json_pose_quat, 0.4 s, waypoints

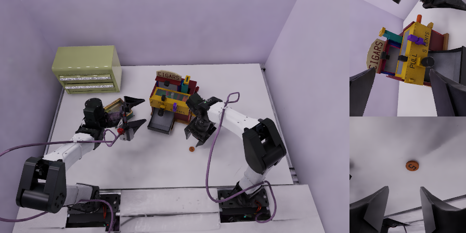R 244 -114 70, 4 5 -100, -68 -73 -7, 50. L 313 97 213, 19 -98 -10, -51 -1 -86, 86. Camera -156 -6 958, 51 -3 -86, -4 -100 1
{"right": {"position": [0.244, -0.114, 0.070], "rotation": [0.032, -0.931, 0.364, -0.010], "gripper": 0.050}, "left": {"position": [0.313, 0.097, 0.213], "rotation": [0.109, 0.262, -0.694, 0.662], "gripper": 0.086}}

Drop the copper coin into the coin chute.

{"right": {"position": [0.235, -0.119, 0.063], "rotation": [0.000, -0.929, 0.369, 0.002]}, "left": {"position": [0.313, 0.097, 0.212], "rotation": [0.110, 0.262, -0.694, 0.661], "gripper": 0.087}}
